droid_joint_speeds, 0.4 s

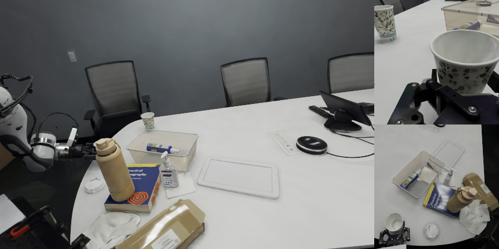R joints 54 81 -5 -67 -78 108 -36, 595 367 60, 77 -57 -30, -59 -80 0, 76. Camera 118 -541 634, 72 52 -46, 54 -84 -10

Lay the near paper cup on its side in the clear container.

[-0.09, -0.61, 0.04, -0.52, 0.11, 0.10, -0.12, 0.13]
